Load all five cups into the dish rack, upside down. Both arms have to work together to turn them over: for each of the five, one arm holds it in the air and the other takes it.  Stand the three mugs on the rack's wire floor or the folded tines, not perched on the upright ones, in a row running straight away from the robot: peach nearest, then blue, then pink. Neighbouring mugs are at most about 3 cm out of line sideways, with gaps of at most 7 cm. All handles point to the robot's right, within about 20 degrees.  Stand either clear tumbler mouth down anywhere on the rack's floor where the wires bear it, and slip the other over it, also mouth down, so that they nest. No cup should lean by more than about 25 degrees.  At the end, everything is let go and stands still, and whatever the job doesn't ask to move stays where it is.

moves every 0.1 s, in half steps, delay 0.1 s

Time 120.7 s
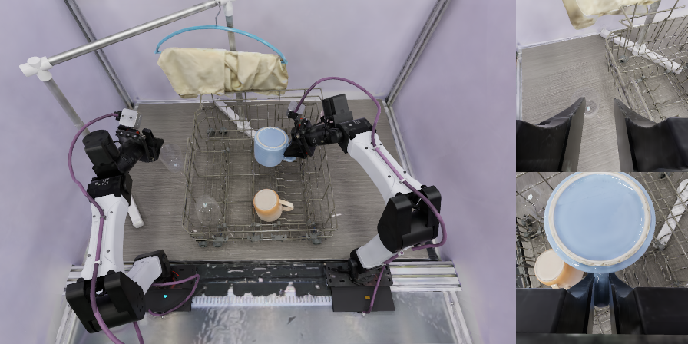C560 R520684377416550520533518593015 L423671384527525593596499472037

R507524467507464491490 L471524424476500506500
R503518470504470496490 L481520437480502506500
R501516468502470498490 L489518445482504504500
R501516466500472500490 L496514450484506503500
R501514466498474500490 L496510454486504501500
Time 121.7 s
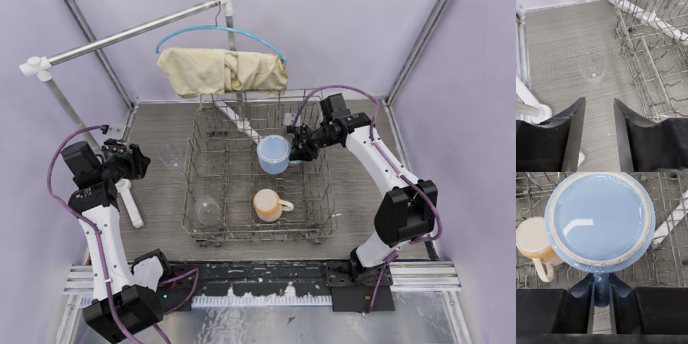C560 R524688376420559510511498599015 L415674369522541588597499476037

R495508466490482505490 L501502470494504501500
R493508466489484507490 L504500476496504500500
R493506466487488507490 L506500481
R491504467485490509490 L507500483
R491504469483490510490 L505500486
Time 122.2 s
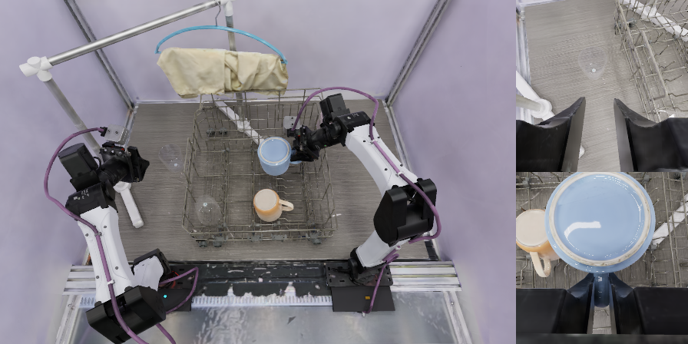C560 R525689375421561508506495600015 L414674366522543588597498477037

R491504469483490510490 L505500486
R489502471483492510490 L505500488
R490498473487492511490 L503498492
R486490479491494513490 L504498496
R487488483493494513490 L500500500
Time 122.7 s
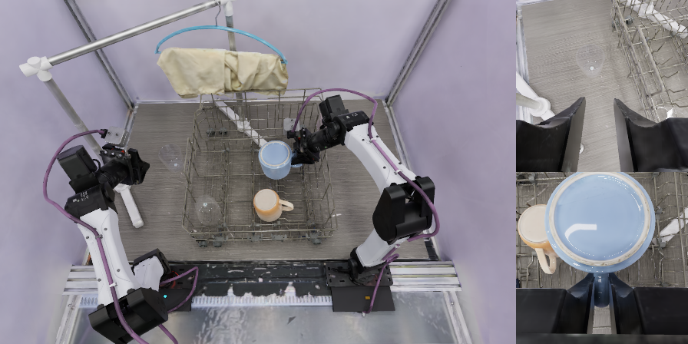C560 R525691373421562504504500600015 L415674364523543587597498475037

R489490489495496510490
R491492493497498506490
R496496496
hold
hold
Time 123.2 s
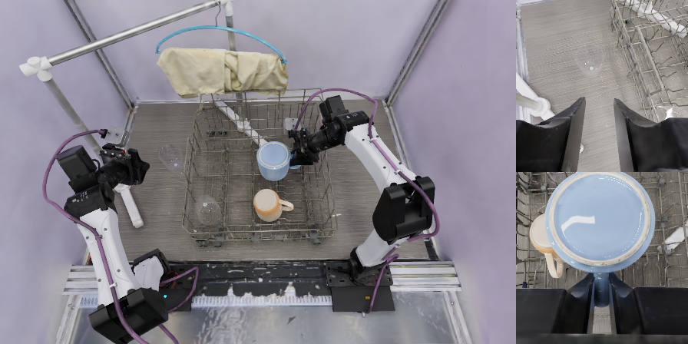C560 R524689371418558500502503600015 L415674364524543587597498475037

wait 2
R496504502
R492508505502500498490
R487512507502500496490
R483516513501500494490
R483518511501500494490
R485518511501500494490
R491520511503500494490
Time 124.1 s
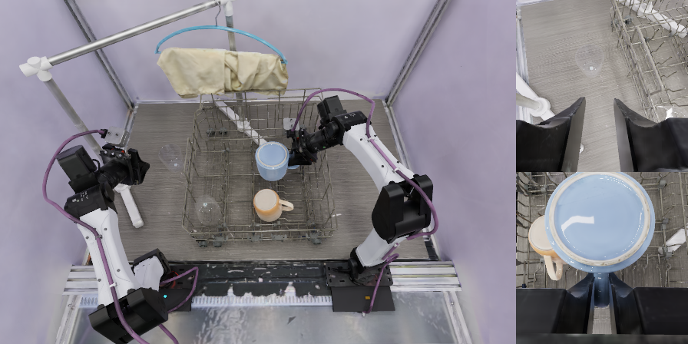C560 R522690372418557500502503600015 L415674364524543587597498475037

R495524510503502494490
R497540508503502494490
R496558504501502494490
R498578498499502492490
R498582496499502492490
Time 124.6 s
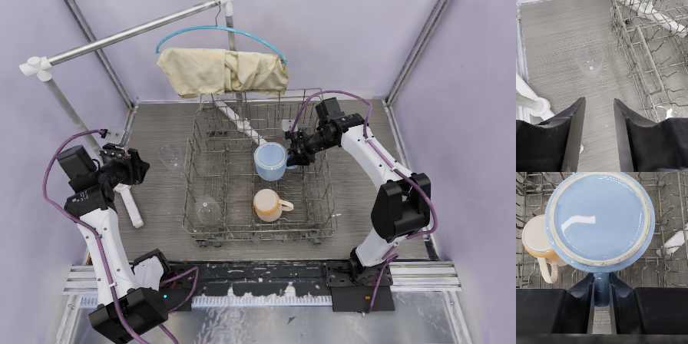C560 R521694373418557500502502600015 L415674364524543587597498475037

R496580498501502492490
R494580503503500494490
R494578504505502494490
R497574506505502494490
R498560504503502494490
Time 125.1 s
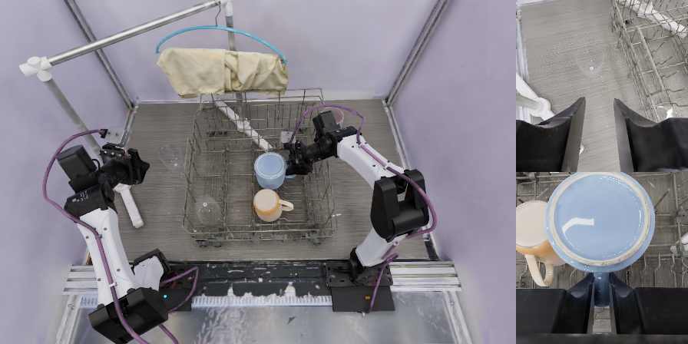C560 R521705371418557499502504600015 L415674365524543587597498475037

R499550506503502494490
R499546506503502492490
R498542502503502492490
R500544498501502492490
R500544498501502492490
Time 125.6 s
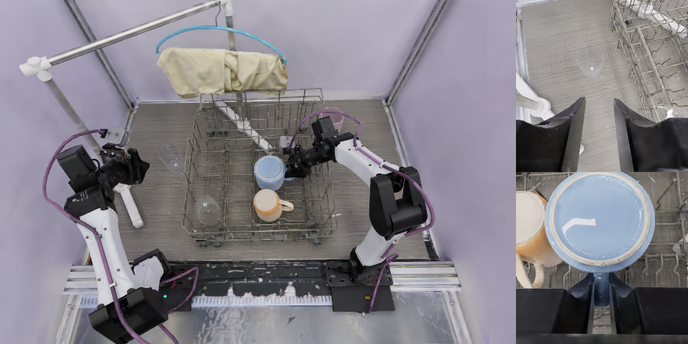C560 R521710372418557500502502600015 L415674365524543587597498475037

R502542498499502492490
R502542498499502490490
R502544498499502490490
R502540496499502490490
R502540496499502490490
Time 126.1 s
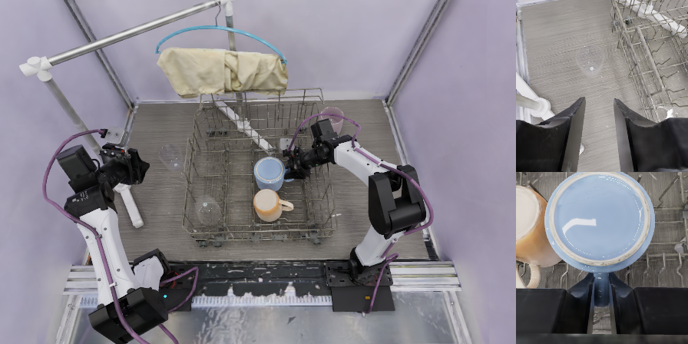C560 R521713372418557501502502600015 L415674365524543587597498475037

R504538496499502490490
R504534496499502492490
R503532494499502490490
R503532494499502490490
R504530496499502490490
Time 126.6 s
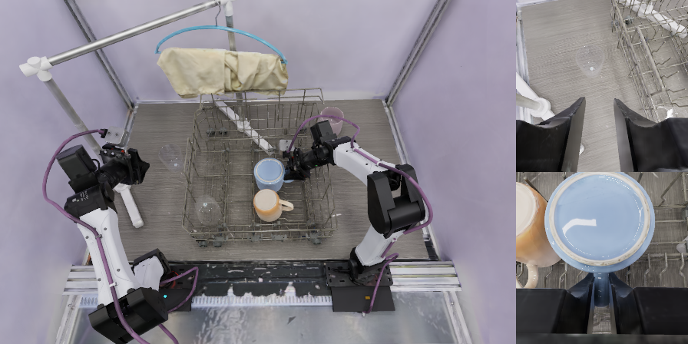C560 R521714372417556501502502600015 L415674365524543587597498475037

R504530496499502490490
R504526496499502492490
R504518498499502492490
R504508502
R504508500
